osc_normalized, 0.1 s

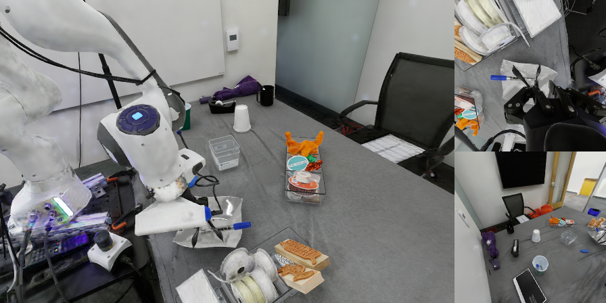R 309 -300 106, 13 13 -98, -92 38 -7, 31. Camera 255 -726 608, 32 76 -57, 90 -43 -7

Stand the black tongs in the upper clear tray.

[0.000, 0.000, 0.000, 0.000, 0.000, 0.000, 0.27]
